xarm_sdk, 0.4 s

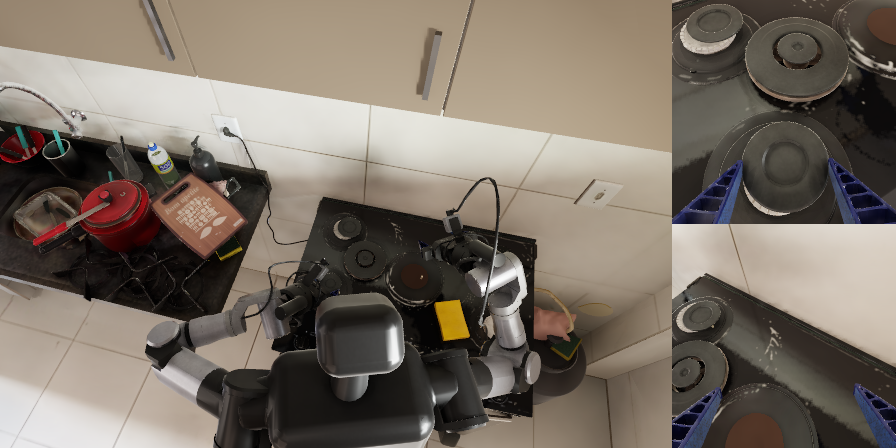R 435 -317 175, 78 23 -58, 26 -96 -3, 103. L 373 16 48, 52 -57 -63, -74 -68 1, 69. Camera -141 22 1251, 52 -4 -85, -10 -99 -2
right.set_servo_cartesian([435.4, -317.1, 174.6, -177.0, -54.6, 12.7])
right.set_gripper_position(850)
left.set_servo_cartesian([372.6, 16.0, 47.9, 179.1, -50.8, -46.6])
left.set_gripper_position(567)

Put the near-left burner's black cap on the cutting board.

left.set_servo_cartesian([412.3, 100.5, 112.3, 179.7, -51.1, -33.7])
left.set_gripper_position(460)
